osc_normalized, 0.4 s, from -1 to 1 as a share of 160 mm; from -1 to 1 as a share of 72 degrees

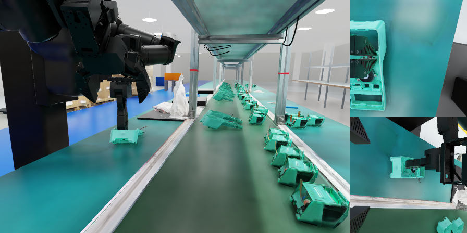R 290 -293 160, -14 63 -77, 98 21 -1, 108. L 211 -116 38, 0 0 -100, -21 98 0, 5. Camera 560 -832 238, -22 96 -18, 97 23 0

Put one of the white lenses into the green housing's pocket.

[0.000, 0.000, 0.000, 0.000, 0.000, 0.000, -1.00, 0.004, -0.003, -0.039, 0.000, 0.000, 0.000, 1.00]
